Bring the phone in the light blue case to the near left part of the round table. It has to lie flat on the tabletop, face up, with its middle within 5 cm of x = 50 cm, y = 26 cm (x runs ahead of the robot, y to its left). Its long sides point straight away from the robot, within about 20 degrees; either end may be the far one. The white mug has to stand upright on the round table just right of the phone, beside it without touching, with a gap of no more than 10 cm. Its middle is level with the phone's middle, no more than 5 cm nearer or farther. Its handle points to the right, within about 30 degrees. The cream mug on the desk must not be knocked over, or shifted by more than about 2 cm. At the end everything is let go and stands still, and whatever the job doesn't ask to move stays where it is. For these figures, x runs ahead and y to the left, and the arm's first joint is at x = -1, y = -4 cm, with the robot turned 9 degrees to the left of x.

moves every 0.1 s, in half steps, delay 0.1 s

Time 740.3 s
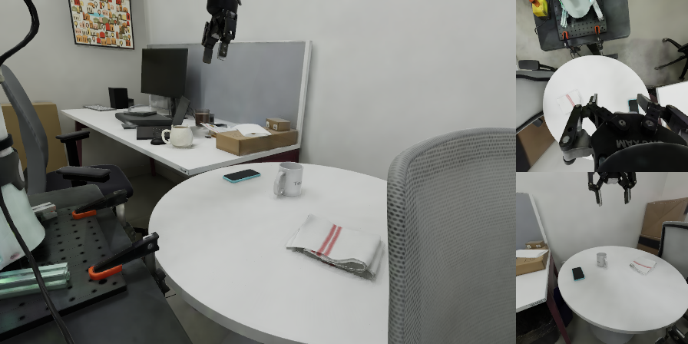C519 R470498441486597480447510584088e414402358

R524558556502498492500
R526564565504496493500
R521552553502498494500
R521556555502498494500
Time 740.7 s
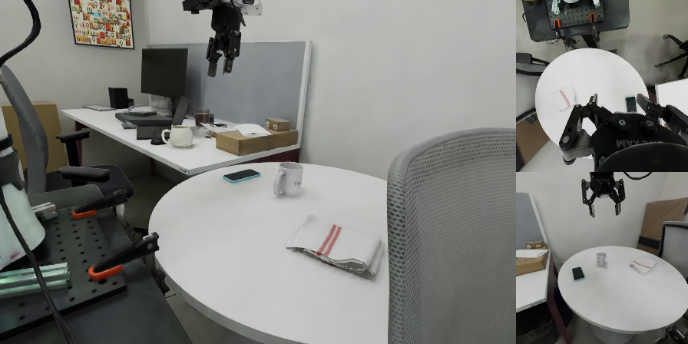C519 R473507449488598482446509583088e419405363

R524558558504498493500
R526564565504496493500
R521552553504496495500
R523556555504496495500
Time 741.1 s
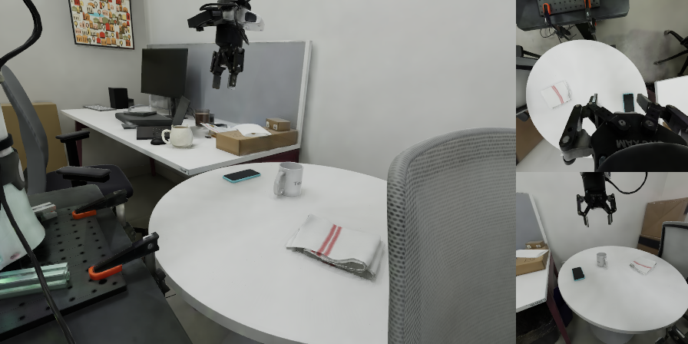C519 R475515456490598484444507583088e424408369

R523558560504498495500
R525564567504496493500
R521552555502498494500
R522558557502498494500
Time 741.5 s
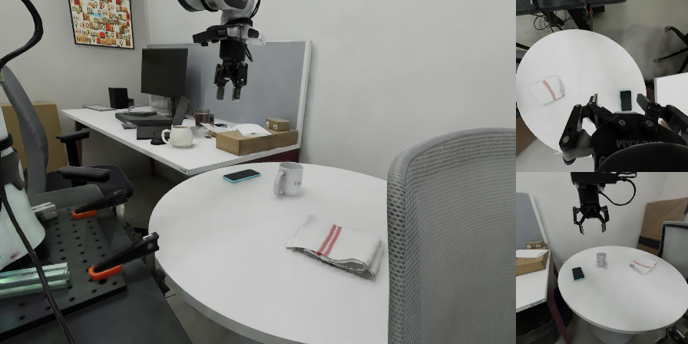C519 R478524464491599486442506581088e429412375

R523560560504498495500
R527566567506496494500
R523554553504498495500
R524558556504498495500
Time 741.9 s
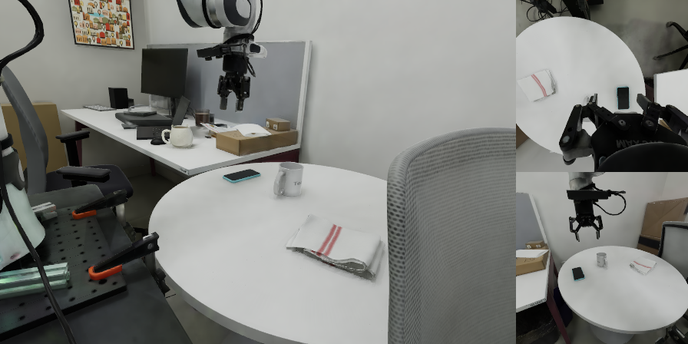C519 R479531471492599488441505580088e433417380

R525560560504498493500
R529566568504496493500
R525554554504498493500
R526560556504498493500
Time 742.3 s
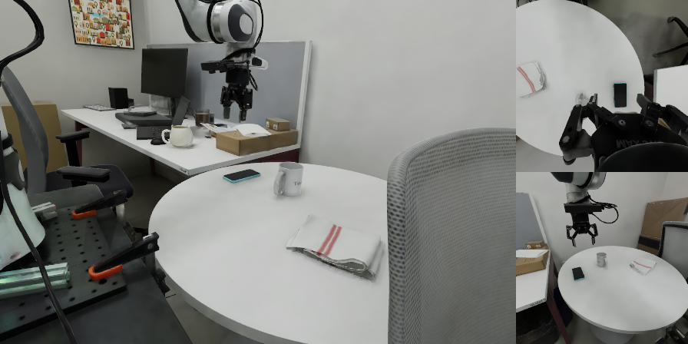C519 R482540478494599491439503579088e438424386

R530562560504498493500
R532568565504496493500
R528556553502498492500
R529562555502496492500
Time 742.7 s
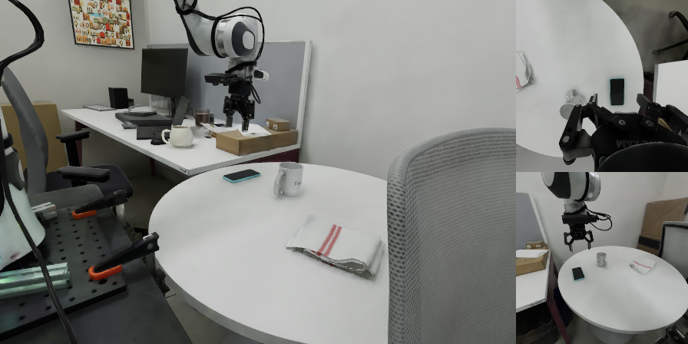C519 R484550487495600494438502578088e441432392

R531566556504496493500
R531572562504496493500
R527558548504496493500
R527564548504496493500
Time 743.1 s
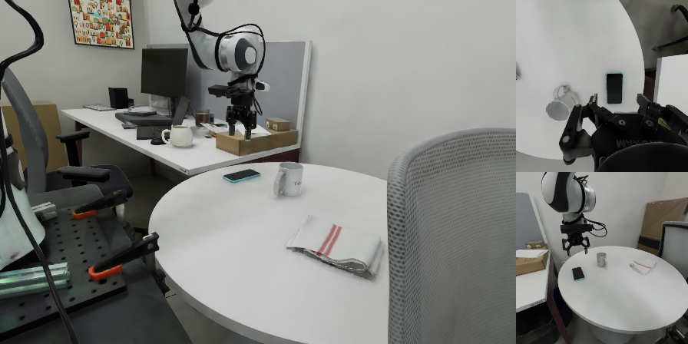C519 R486557493496600495437501577088e444440397

R527570548504494493500
R528566544504494493500
R525568539504494493500
R523564534502494492500
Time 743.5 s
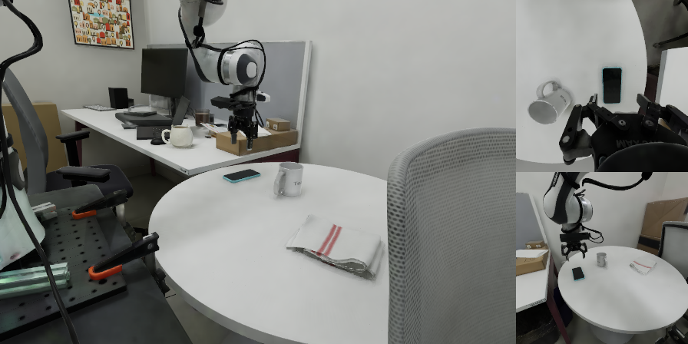C519 R488568500496600498436499577088e445451402

R523556528502494492500
R520540523502494492500
R518532516502494494500
R515526511500494494500
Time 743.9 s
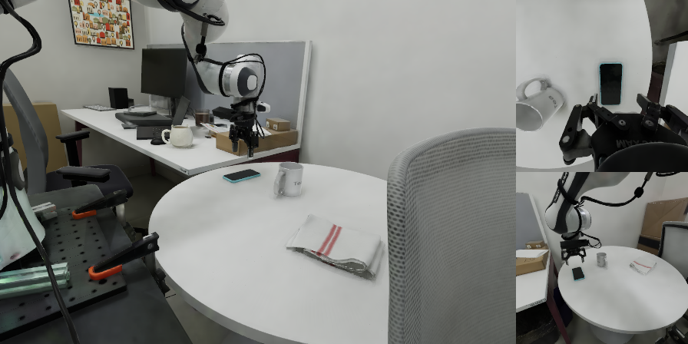C519 R489576503497600499435499576088e446458405

R515524507500496494500
R513522506500496494500
R513522504500496494500
R513522504500496494500
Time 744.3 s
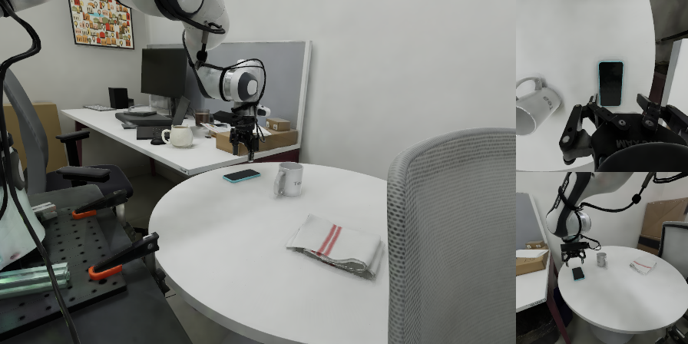C519 R489580504497600500435498576088e446462406

R512522502500496494500
R512518502499496496500
R512512502499496496500
R512506502499496496500
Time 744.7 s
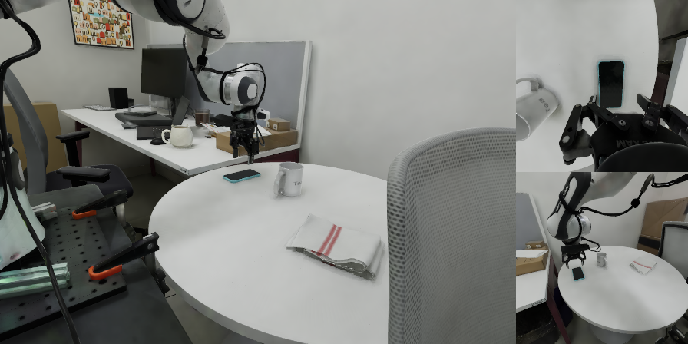C519 R489582505497600500435498576088e446464406

R510502501500496494500
R509500499497496495500
R507500498499496496500
R504500499
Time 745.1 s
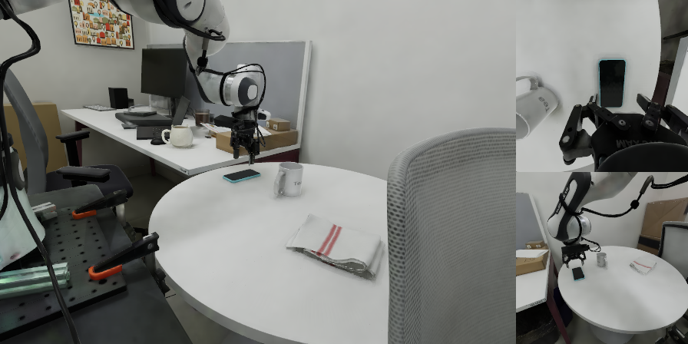C519 R490583505499600500434499575088e446465407

hold
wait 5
R497508495
R496518492
R495534488
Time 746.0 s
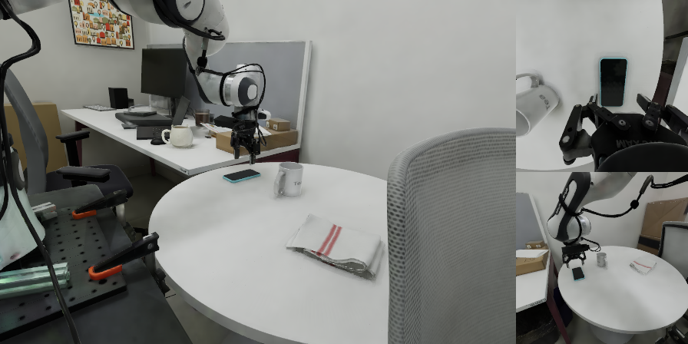C519 R491583505500600500433500575088e446465407

R494544486498498499500
R494540486
R495538490
R495530494
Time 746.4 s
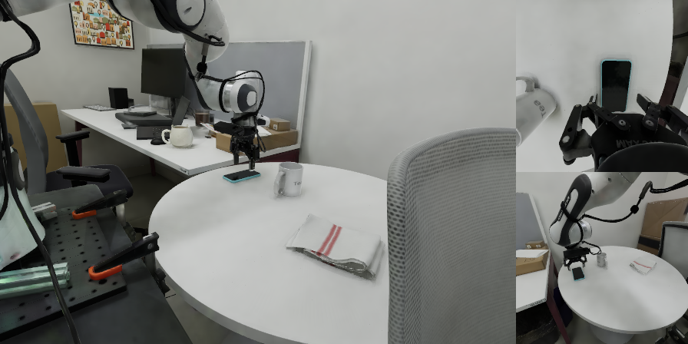C519 R490588503500600499433500574088e446467407

R497524495
R499518497
R500516500
R500518500
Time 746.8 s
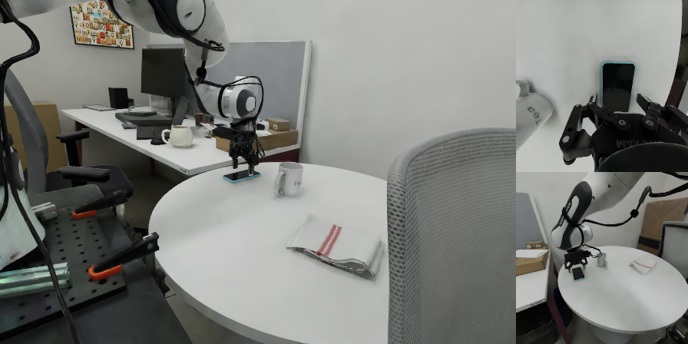C519 R490592502500600499433501574088e446469408

R499518502
R501516503
R501514504
R503508505
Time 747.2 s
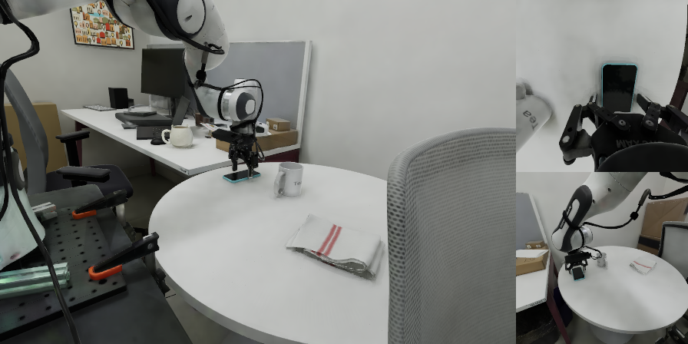C519 R490594502500600499433501574088e446470408

R503506505
R503502505
R503502503
hold
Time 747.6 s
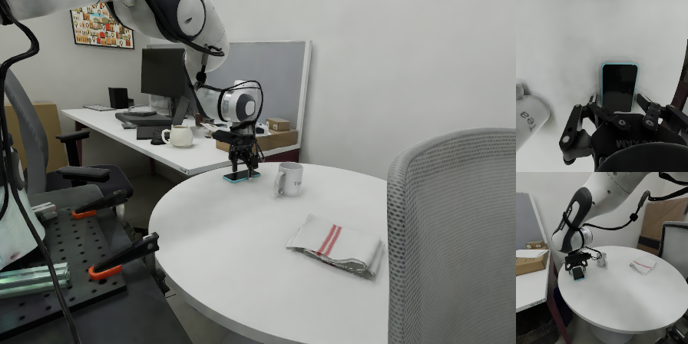C519 R490595502500600499433501574088e446471408

hold
hold
hold
hold
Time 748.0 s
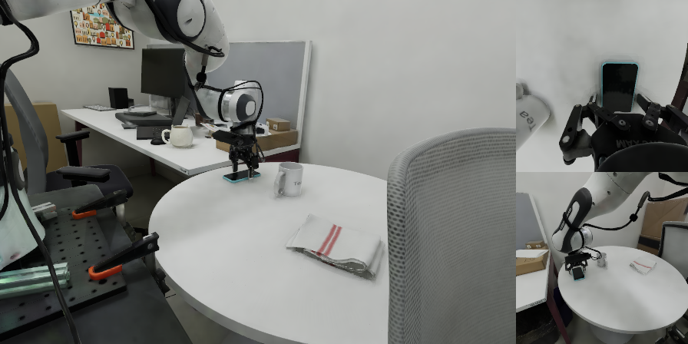C519 R490595503500600499433501574088e446472408

hold
hold
hold
hold
R499498497500500500460
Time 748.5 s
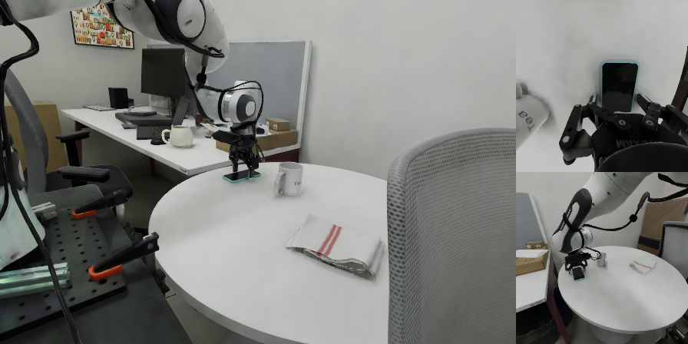C519 R490596503500600499433501574088e446472408

R499498497500500500460
R499498497500500500460
R499498497500500500460
R499498497500500500460
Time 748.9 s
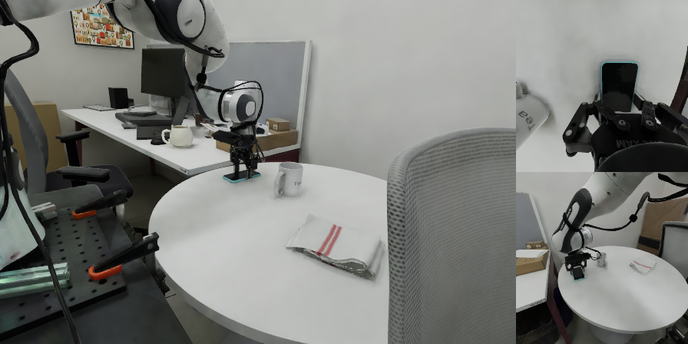C519 R490596503500600500433501574071e446472408

R499498497500500500460
R499486497500500500460
R499476497
R499458497
R499440497
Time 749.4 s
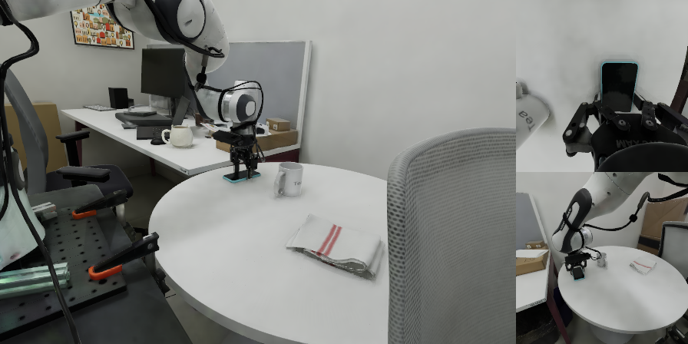C519 R490595503500600500433500574071e446472408

R497438497
R494440492
R492456487
R490470484
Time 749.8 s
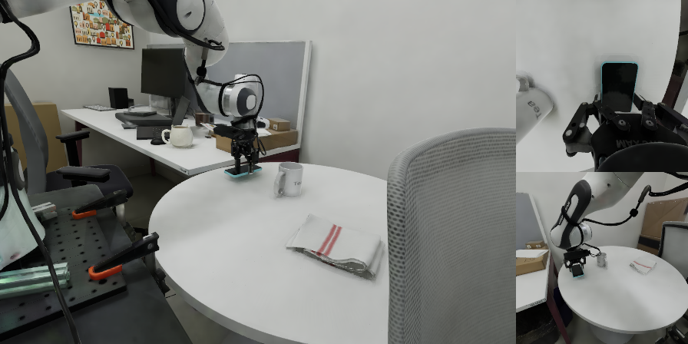C519 R491590505502600501432500574071e446469408

R490478484
R490482484
R492482485
R493480487
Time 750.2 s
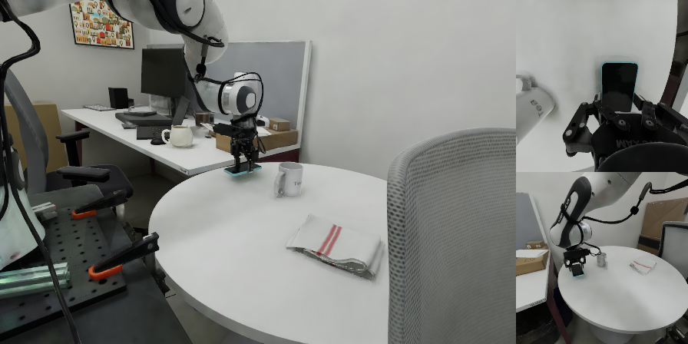C519 R491589504502600501432500574071e446467407

R493480487
R495484490
R495490494
R494498498
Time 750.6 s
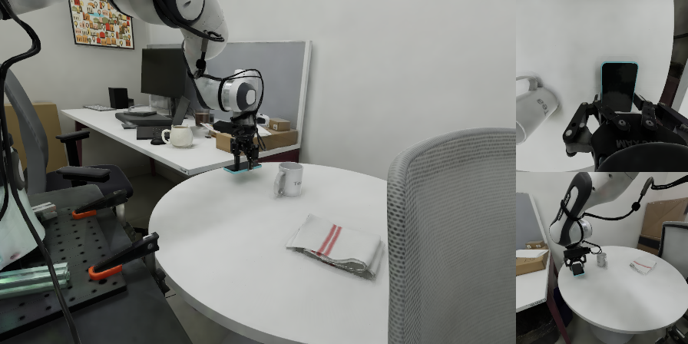C519 R491587503501600499432501573071e446465407

R493502502
R494504505
R496504505
R500502506
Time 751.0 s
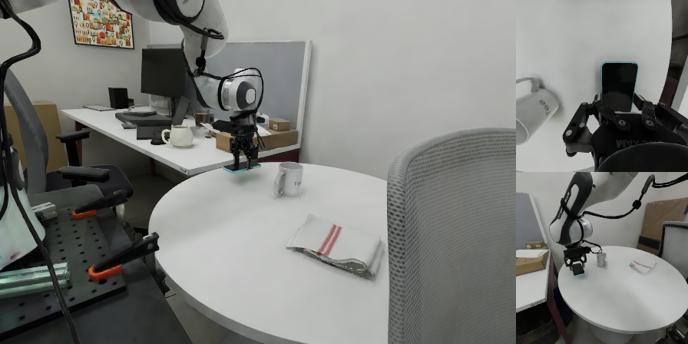C519 R490586502501600499432501573071e446464407

R501502504
R503502505
R503502505
R501504504
R501502504
R497502495
R495502484502504501490
R485502453502510501490
R477500428502516501490
R478494430500514500490
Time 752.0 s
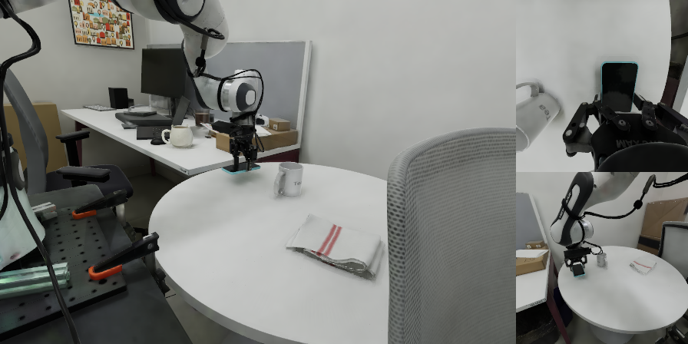C519 R489587500499600499435500576071e447462406

R474488416501514498490
R472484408501516498490
R470486401501518496490
R469490392501520496490
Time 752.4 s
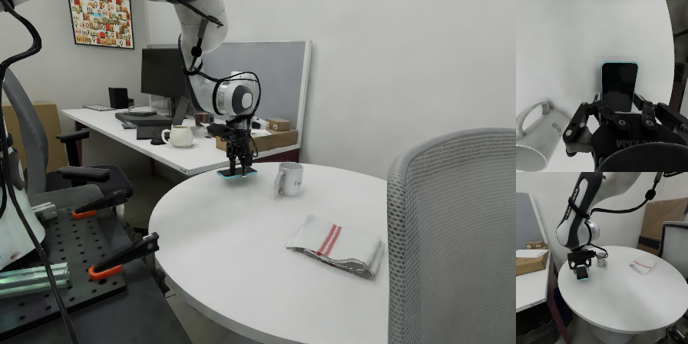C519 R486588492498600499440500580071e447456403

R471492392501520496490
R475492406501516496490
R479496420501512496490
R482500436501508496490
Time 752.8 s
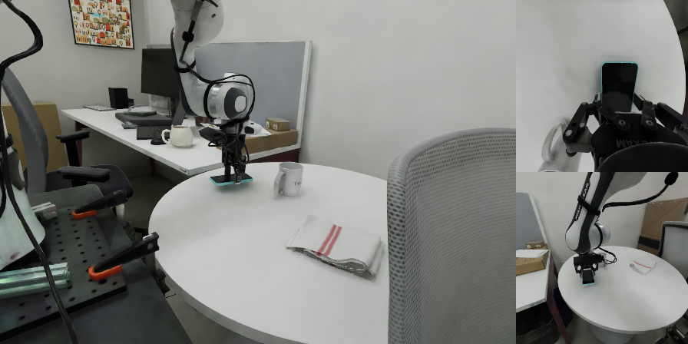C519 R481590477498600499449500586071e446446399

R487502448501506496490
R491500462503504497490
R496502472
R502504482
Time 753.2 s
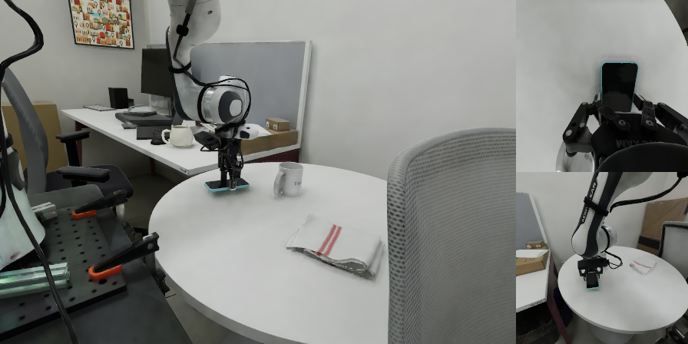C519 R479592470498600498452501588071e446443398

R502504486
R503506490
R504506493
R505508497
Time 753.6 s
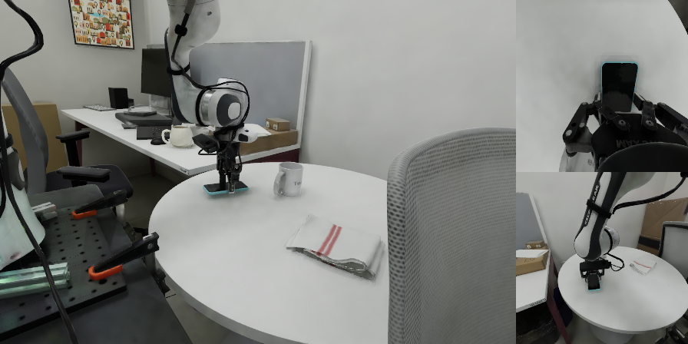C519 R478594468498600498452500588071e446443397

R506512500
R508510502504498495517
R507510504504498495517
R509508505504498495517
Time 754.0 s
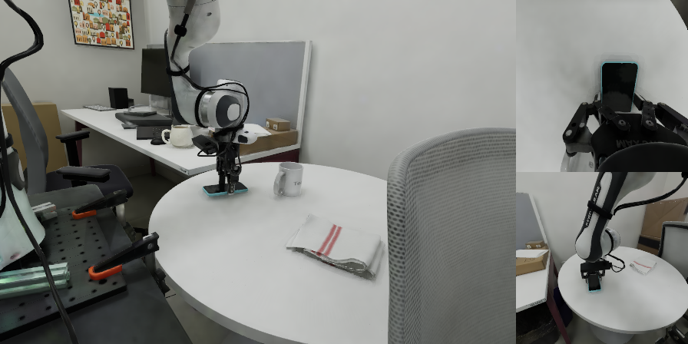C519 R478594467498600498453500588074e446443397

R507508504504498495512
R507508504
R508508502
R506508502
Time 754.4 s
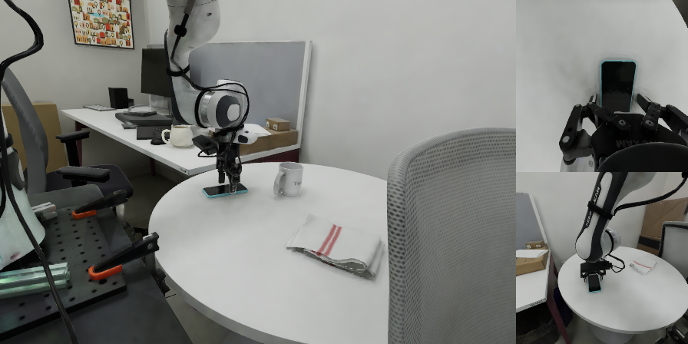C519 R478594467498600499453500588088e446443398

R502508501
R500506500
hold
hold
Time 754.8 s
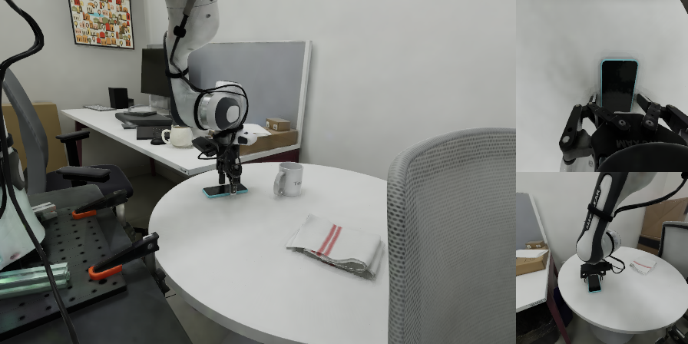C519 R479595467500600500452500588088e446444398

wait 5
R502488501
R502478501
R502448501
R502420501
R506384500
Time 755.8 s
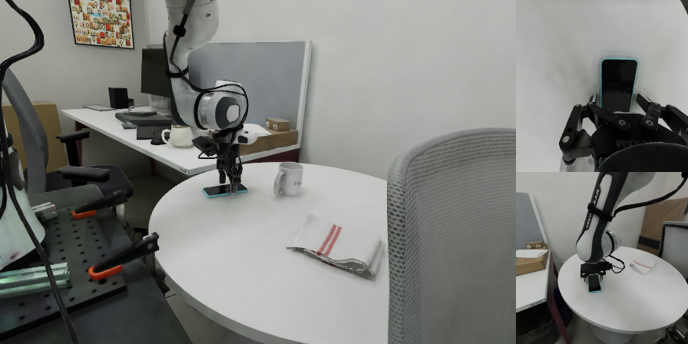C519 R479594468501600501452499588088e445443398

R506358494
R521346492494500505500
R538346493494500506500
R553376498496500507500
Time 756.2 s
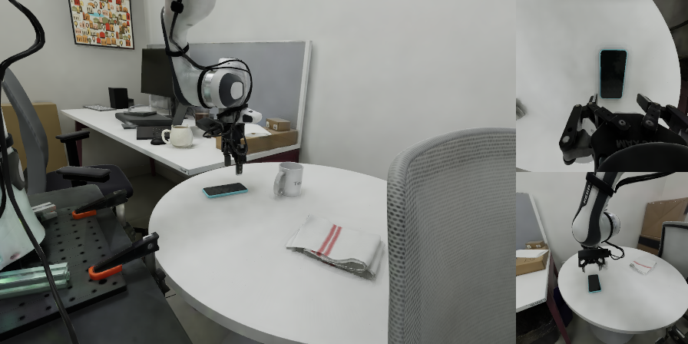C519 R484577471503600501452500588088e443434393

R563410505495498509500
R565440512497498510500
R571468522497498510500
R575484530499498510500
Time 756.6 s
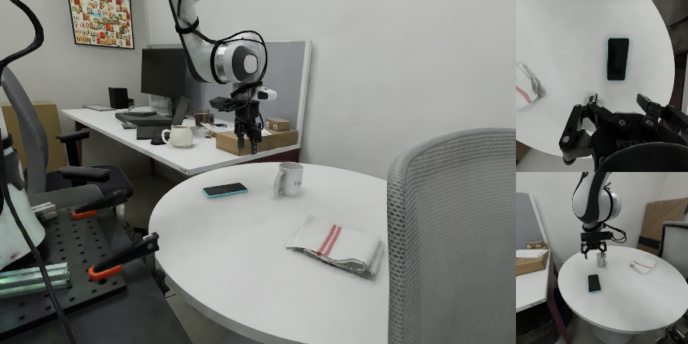C519 R495562471504600500453502588088e443429388

R573498535499498510500
R578508537501498511500
R578512539501498511500
R565512535501498511500
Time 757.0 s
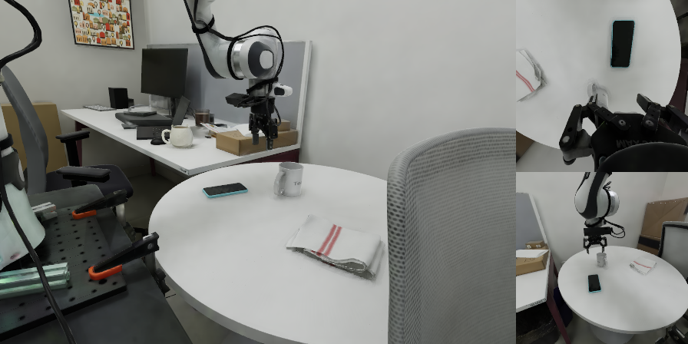C519 R508560474505600500453503588088e447434389

R555512532501498511500
R545512529499498510500
R538510525499498510500
R529508522501498511500
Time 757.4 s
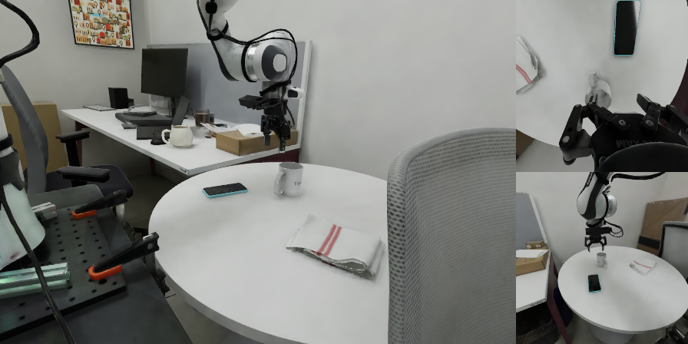C519 R517561477504600500453502588088e451441391

R524510518501498511500
R519510514501498511500
R515510511501498511500
R513510511501498511500
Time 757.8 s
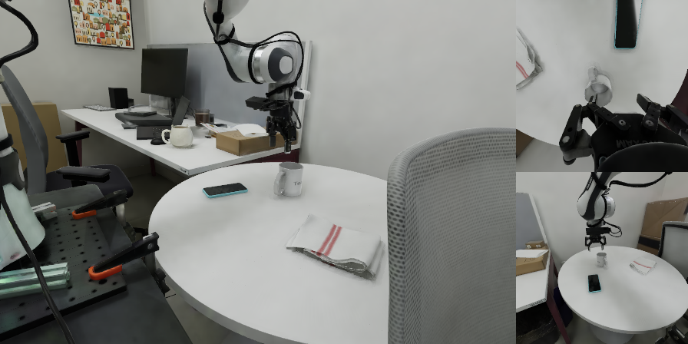C519 R521562479504600500453502588088e453445393

R510508509499498510500
R506510508499498510500
R502514507499498510500
R498512506501498509500
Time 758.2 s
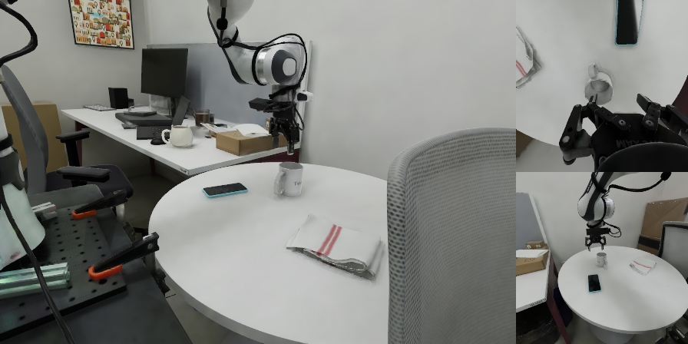C519 R524563480504600499453502588088e454448393

R497508503501498509500
R495504503501498509500
R495500503501496509500
R495500503501496509500
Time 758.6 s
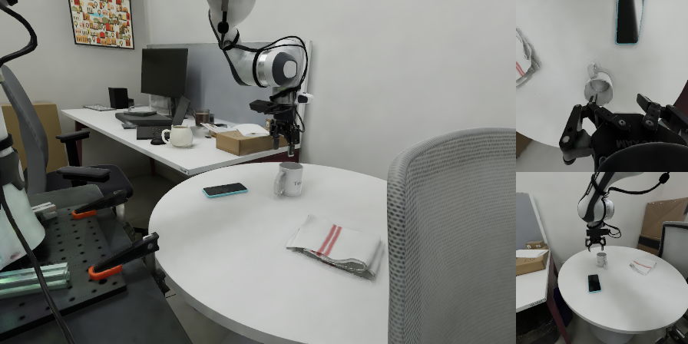C519 R524565480503600499453502588088e455450394

R495500503501498509500
R496500501500498508500
hold
hold
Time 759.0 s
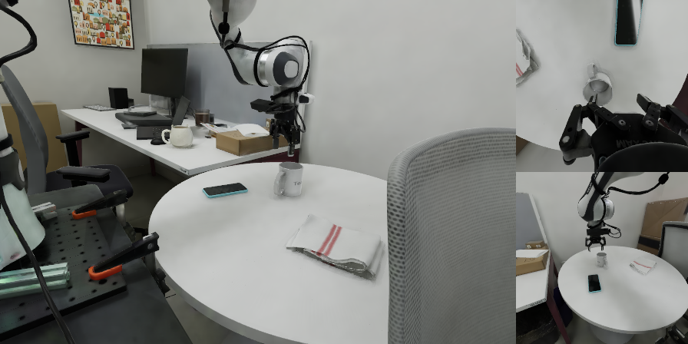C519 R524565480501600500452501588088e455450394

R497502503
R497502503
R496500501
hold
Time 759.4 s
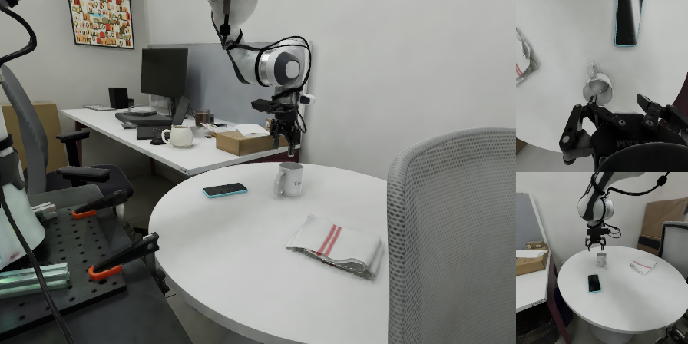C519 R524565480500600499452500588088e455451394

hold
hold
hold
hold
R507504498500502500489
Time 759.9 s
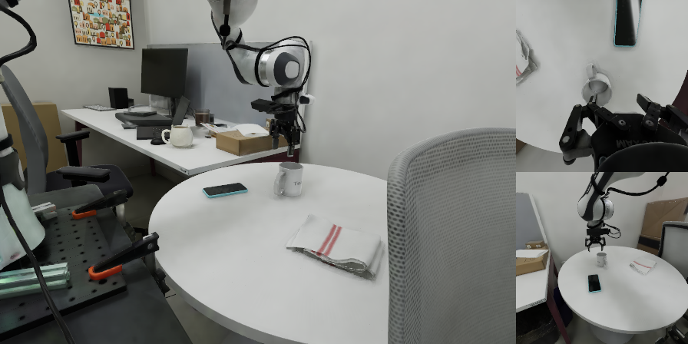C519 R523565481499600499452500588088e456452394

R513510498500500500489
R519526500501500498469
R520544502501500498478
R517554505501500498464
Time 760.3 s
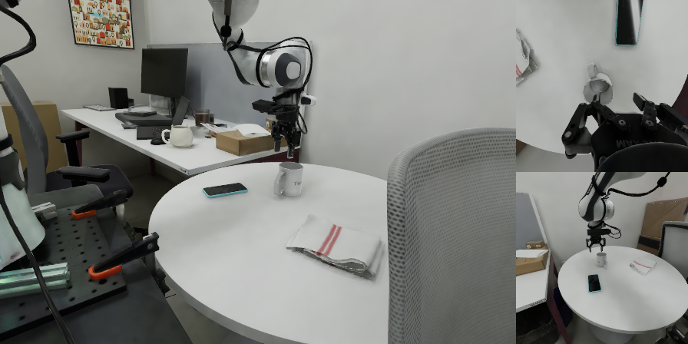C519 R524565480499600499452500588076e456452394

R515558507501500498474
R514550509501498496484
R513542511501498496493
R515530511504498495500
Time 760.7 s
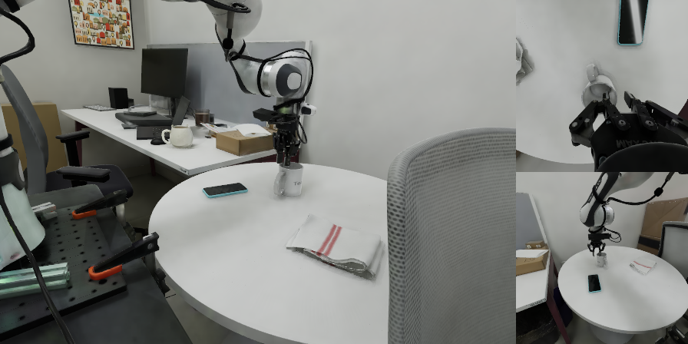C519 R524573479497600498453500588040e457457395

R515520513504498495500
R515512513504498493460
R513508511504498493460
R513506511502498494462
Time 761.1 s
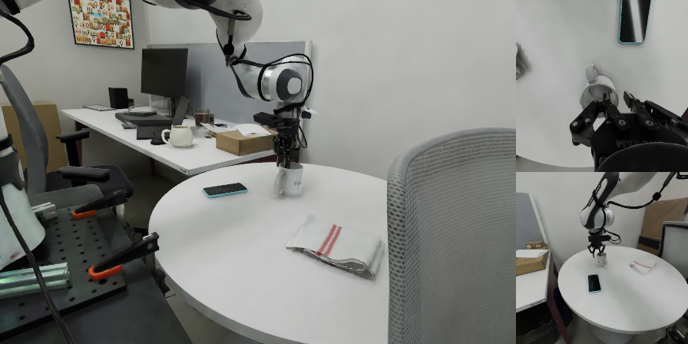C519 R525576479497600498453500588033e458460395

R512506510502498494472
R512506508502498494482
R510506507502498494491
R505508504501500496494
